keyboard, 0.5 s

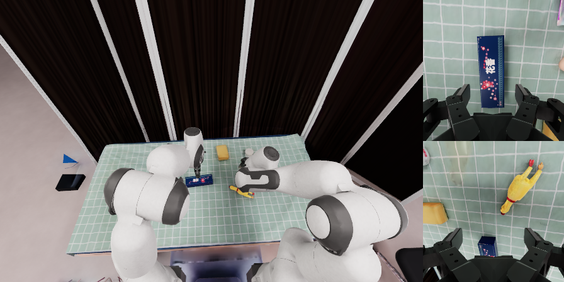R 143 963 573, -26 93 25, 1 27 -96, 85. L -93 996 624, 1 100 0, -10 0 99, 63. Camera 1125, -1 76 65, 100 2 0

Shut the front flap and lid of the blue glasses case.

R> a1 s1 L> r18 w1 z22
